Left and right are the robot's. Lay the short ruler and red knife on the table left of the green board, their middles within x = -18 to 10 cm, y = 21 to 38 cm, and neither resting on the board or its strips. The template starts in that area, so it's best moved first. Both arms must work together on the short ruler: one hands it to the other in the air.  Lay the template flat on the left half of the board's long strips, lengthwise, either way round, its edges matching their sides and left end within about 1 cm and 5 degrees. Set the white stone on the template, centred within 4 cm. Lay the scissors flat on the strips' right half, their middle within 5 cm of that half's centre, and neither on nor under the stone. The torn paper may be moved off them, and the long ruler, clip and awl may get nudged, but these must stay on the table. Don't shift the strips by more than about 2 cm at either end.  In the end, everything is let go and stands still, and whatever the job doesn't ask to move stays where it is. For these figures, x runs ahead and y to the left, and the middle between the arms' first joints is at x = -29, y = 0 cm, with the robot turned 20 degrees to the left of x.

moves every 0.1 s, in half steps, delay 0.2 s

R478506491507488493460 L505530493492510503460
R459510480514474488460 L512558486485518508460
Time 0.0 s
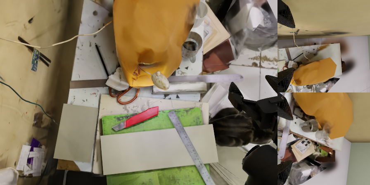C577 R575691304484560578598500520093e553682189 L435587313513582555598500478093e406538208

R468518476509482493460 L514550488487514506460
R474518476509484493464e518494433 L516548487488516504460
R458512478514474488479e531488421 L514560486487520506460
R474518476506482489488 L512552488486514504460
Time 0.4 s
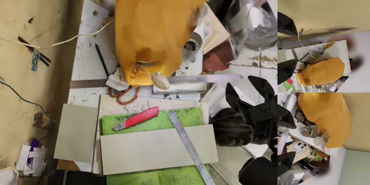C577 R568692302477555580594492532051e550682181 L437595311513587548595502469051e404539212

R470520476507482491500 L516550487487516506467
R456514478514474488500e529480437 L514558488485520508481
R472520478507482493500e542476445 L516548487488516504495
R472524474507482491500 L516550485488516504500
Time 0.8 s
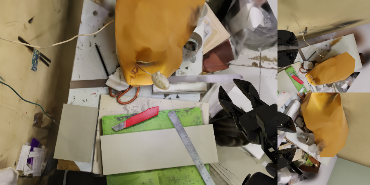C577 R561693300470550581588482544035e554681171 L438604309514591540592504460005e403541217

R456518476514474486500 L514560486485520506500e508510529
R466522479507482491500e537476464 L514552486486514504500e515506522
R470522478507482491500e548472469 L512550486489514508500
R458518474512474486500 L512560484485518508500
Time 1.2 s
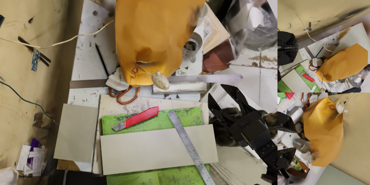C577 R553695295460545580577469556035e560676160 L441617306514595528585503447000e402545224

R466522479507480491500 L512552486487514506500
R471520482509482491500 L512552486486514504500
R461516480514476488500 L512560484487518506500
R468520478509480491500e525486494 L511556482487516506500e517508520
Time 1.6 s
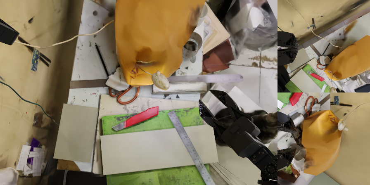C577 R546697292452542577566459563035e567672156 L442626304512597519579503439000e404547229

R469520482507482491500e526488498 L509556482487516506500e521506517
R461516482510478488500 L504564483487516508500
R465516481509480491500 L505560481487514506500
R465516483511480490500 L507560481487516506500
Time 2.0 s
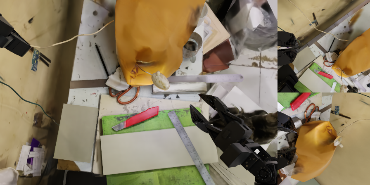C577 R538699289443539572552449568035e571670155 L444637301509599510571500430000e407550234

R459518484512476488500 L509566480487518506500
R463516485511480490500 L507562479489514506500
R464514487511480490500 L507562479489514506500e516518524
R457516486512476488500 L503566481489516508500
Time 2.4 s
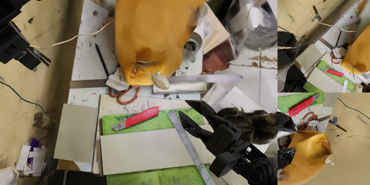C577 R530702285435538566537439571035e574669157 L445650298505600500564497423000e408554240

R464514489511480490500 L501562478489514506500
R462514490511480490500 L499562478489512506500
R455516486512476488500 L501566478489514506500
R460512490513480490500 L501562478489512506500
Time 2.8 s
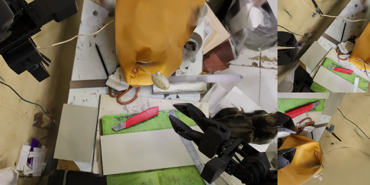C577 R522704282429538559521431570035e577669161 L445661294501600493556494417000e411558245

R460512492513480490500 L501562478489512506500
R454516489512476488500 L499566478489512506500e503544534
R460514492511480490500 L496562476489510506500e499542531
R459514494513480490500 L500562476490510503500
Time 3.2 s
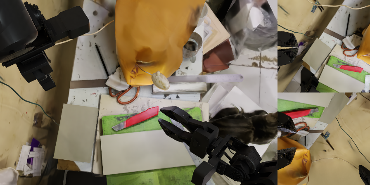C577 R513707279423538551505424565035e578670166 L445673291496599487549490413000e413563250

R450516491514476488500 L498566476490512503500
R457512494511478490500 L496558476490510503500
R457512494511480490500 L494560475491510505500
R450516493514476488500 L494566477493512505500
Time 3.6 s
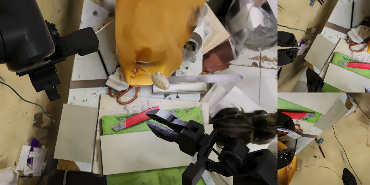C577 R504710277419540542489419557035e579672173 L445686286492598481542486411000e414571255

R453512495513480490500 L494560477492510503500e499550522
R453512499513480490500 L492560477491508505500e497554523
R446516494513476490500 L498566474490508503500
R453512495511478492500 L498560476492508503500
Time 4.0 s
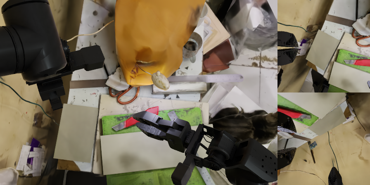C577 R495713276416544533475416547035e578673180 L443697282487596477537483409000e416579259

R453512497513480490500 L495560479492510503500
R449516496514476488500 L493566479493512505500
R451512495511478492500 L492560475491508505500
R453512497513480490500 L492560477493508505500e504560514
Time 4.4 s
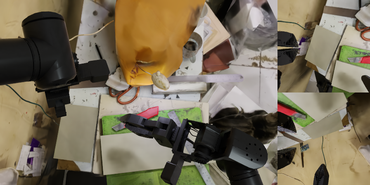C577 R485717274415548524462415535035e575675189 L443709278483595473531479407000e418588263

R453514495513480490500 L493560481492510503500e502562512
R453510495511480492500 L500558474490508501500
R474506500507488495500 L500532486494504501500
R478504499505490495500 L498526488496504503500
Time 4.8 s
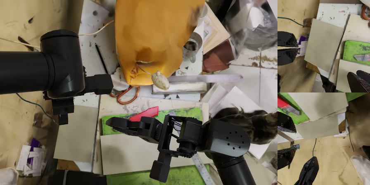C577 R477719273416551516453415523035e571676196 L441720275478593470526475407000e420597265

R479508497505490495500 L497528492e496536503
R477506497505490495500 L498530488496504503500e494540503
R482506499505492495500 L500524490
R484504498504492497500 L503518491496502501500
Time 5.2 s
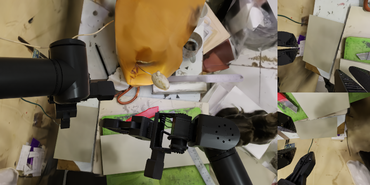C577 R471721272417554511447416514035e568676201 L441727272475591468523473406000e422604266

R488504498504494497500 L499516494
R490504500 L499514494e494522499
R490502500502496498500 L497514496498502500500e490524500
R490502500502494498500 L501514494
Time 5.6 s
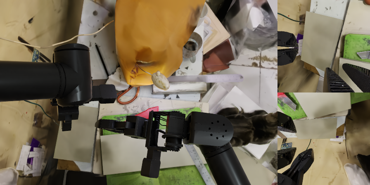C577 R468722272418556509445417509035e567676204 L441730271474591466522471407000e422608266

R492504499504494497500 L501514494498502500500
R494502499 L500508498
hold
hold
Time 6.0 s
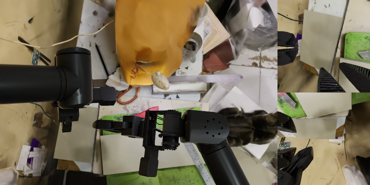C577 R467722272418557507443418506035e566676206 L441732270474590466521470407000e421611266

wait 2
L500530498
L500560498
L497572492
L497564494
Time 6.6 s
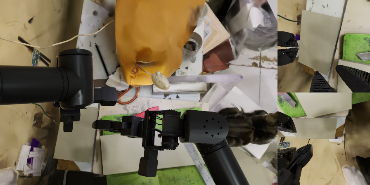C577 R466722272418557507443418505035e565676206 L441736270474590466520471407000e422614266

L500556498
L500538498e501542492
L498524498e493534493
L497512496
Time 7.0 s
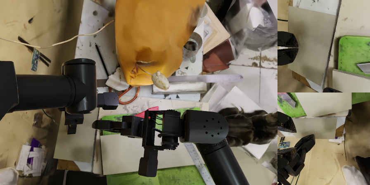C577 R466722272418557507443418505035e565676206 L441747270474590466520470407000e426623265

L491508497
L488508498
L482508499
L476506500e475512496
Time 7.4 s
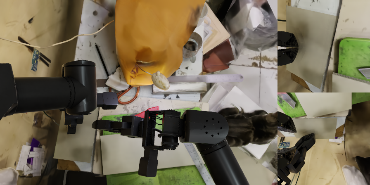C577 R466722272418557507443418505035e565676206 L440749270474590465521470407000e424626264

L472506500e473512496
L477498497
L483488496
L475486496
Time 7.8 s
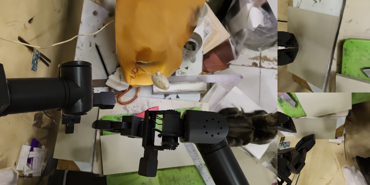C577 R466722272418557507443418505035e565676206 L438749270475590465520470407000e420627264

L476486500
L478492499
L482496499
L484498498
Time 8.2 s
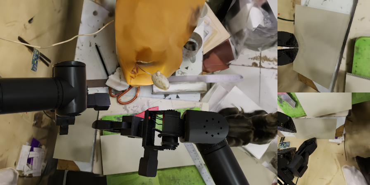C577 R466722272418557507443418505035e565676206 L434747269474590465520470407000e417625264

L484498498
L484498500e479504495
L486500500e479506495
L489500496
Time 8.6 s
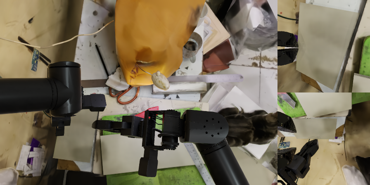C577 R466722272418557507443418505035e565676206 L431747268473590466520470407000e414625264

L491500495
L494498499
hold
hold
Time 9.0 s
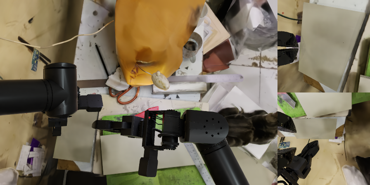C577 R466722272418557507443418505035e565676206 L429747268474590465520470407000e412625263

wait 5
L531500503
L557500505
L571500503
L557508500
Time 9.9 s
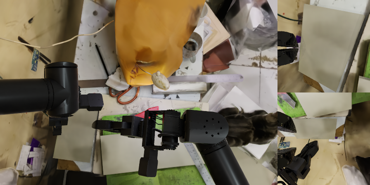C577 R466722272418557507443418505035e565676206 L431747269473590466521471407000e413625263

L542512498
L530512496
L516512496
L507514495
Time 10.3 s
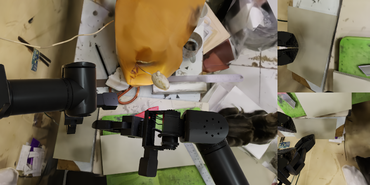C577 R466722272418557507443418505035e565676206 L441748270473590466520471406000e421628264

L497512496
L491508495
L485508496
L481506497
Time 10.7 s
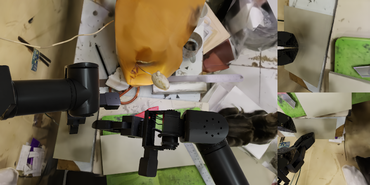C577 R466722272418557507443418505035e565676206 L442749270474590466521471407000e423629263

L479506497
L475508498e483512494
L473508498e481512495
L481508495
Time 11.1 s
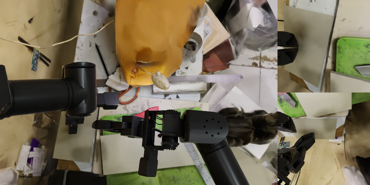C577 R466722272418557507443418505035e565676206 L441749270475590466520470407000e421629263

L485508494
L487508494
L489508494
L489508494
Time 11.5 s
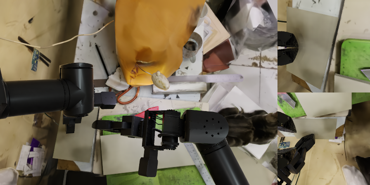C577 R466722272418557507443418505035e565676206 L439749270475591466520470407000e419629263

L489506494
L489506494
L489508494
L489508496
L489508496
L489508494
L489506494
L489506496
L489508496
L489504494
L489502494
L485502494
L483502496
L482502499
L484500498
L484500498
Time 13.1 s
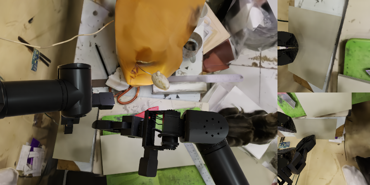C577 R466722272418557507443418505035e565676206 L438749270474590466520470407000e418629263

L484500500
L484496498
L483494494
L485494492
